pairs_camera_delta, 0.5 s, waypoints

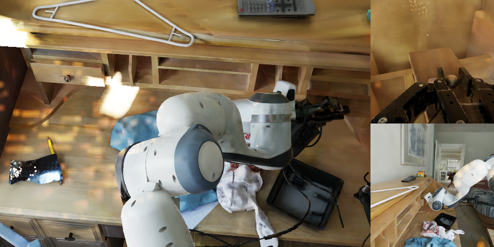R 425 -28 1414, 95 -3 32, -26 52 82, 22. Camera 1352, 0 -56 -83

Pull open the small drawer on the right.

position x=-7 y=+52 z=-37 rotation rx=-0.1 ry=-1.2 rz=+0.5 grip=-22
